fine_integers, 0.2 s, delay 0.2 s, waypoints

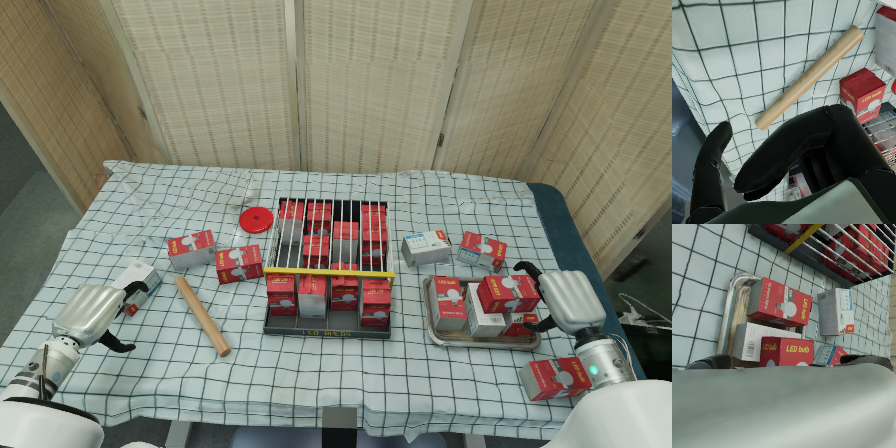R 351 -354 182, 43 45 -78, 84 13 53, 96, tips -16 72 137, -24 156 139, -30 84 91, -39 83 66, -55 82 58. L 311 385 141, 30 -42 -86, 94 -4 35, 95, tips 2 68 140, 13 154 147, 20 81 84, 34 84 73, 49 86 63. Camera -44 12 827, 66 -1 -75, 1 -100 2
35111,-35440,18181,17631,23016,10038,9600,-1575,7157,13681,-2366,15602,13891,-3028,8401,9065,-3898,8295,6599,-5520,8228,5836,31082,38525,14132,19499,17296,-746,9500,242,6839,14048,1317,15435,14732,1956,8127,8424,3384,8385,7265,4913,8590,6256

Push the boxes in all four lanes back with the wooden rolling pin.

35111,-35440,18181,17631,23016,10038,9600,-1575,7157,13681,-2366,15602,13891,-3028,8401,9065,-3898,8295,6599,-5520,8228,5836,31913,35789,12428,21758,16244,-500,7767,227,7371,13807,1490,14701,14848,1956,8127,8424,3384,8385,7265,4913,8590,6256
